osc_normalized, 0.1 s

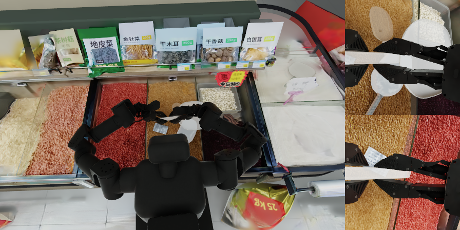R 443 -41 189, 23 58 -78, 95 4 31, 25. L 441 4 189, 15 -61 -78, -99 -4 -16, 22. Camera -195 -9 1281, 52 -3 -85, -8 -100 -1

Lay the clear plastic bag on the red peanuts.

[0.000, 0.000, 0.000, 0.000, -0.001, 0.004, -0.06, 0.001, -0.001, 0.002, 0.000, 0.000, 0.000, 1.00]
